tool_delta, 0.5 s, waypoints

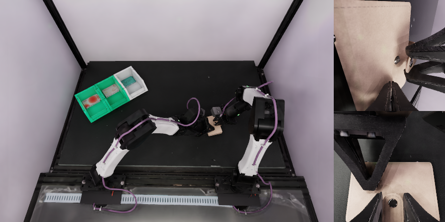R 238 912 471, -61 78 -12, -19 0 98, 20. L 215 926 440, 83 54 12, 54 -84 6, 0. Camera 956, -2 86 51, 100 2 0

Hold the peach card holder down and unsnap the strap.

R504497499500502502487 L497486499505499499500
